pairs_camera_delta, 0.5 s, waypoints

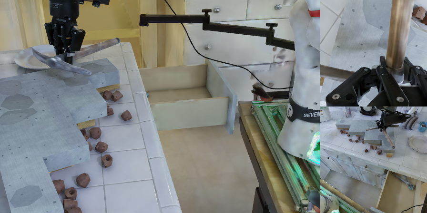R -249 -122 1039, -8 93 35, 76 29 -58, 31. Camera 569, 0 -86 -51

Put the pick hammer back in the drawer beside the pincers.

position x=+68 y=-18 z=+29 rotation rx=-1.3 ry=+8.2 rz=+7.8 grip=-31
